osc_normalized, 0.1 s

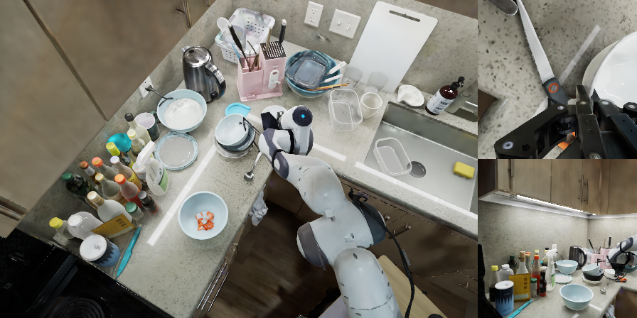R 773 -397 200, 40 -20 -89, 80 -40 45, 5. Camera 317 216 1331, 36 -30 -89, -64 -77 0

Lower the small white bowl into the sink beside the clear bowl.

[-0.006, -0.005, 0.029, 0.000, 0.000, 0.000, 0.99]
